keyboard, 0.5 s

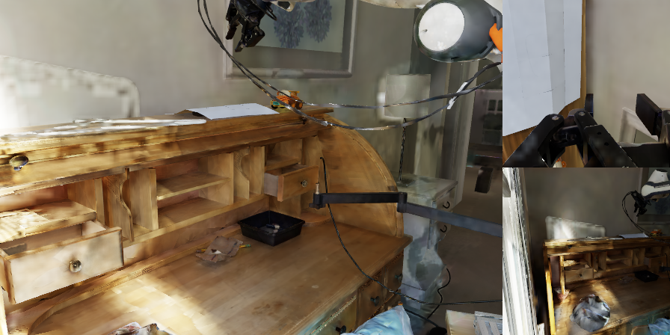R -48 -94 1171, -44 69 58, -53 -72 45, 42. Camera 531, 0 22 98, 100 0 0

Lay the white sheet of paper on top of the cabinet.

> x1
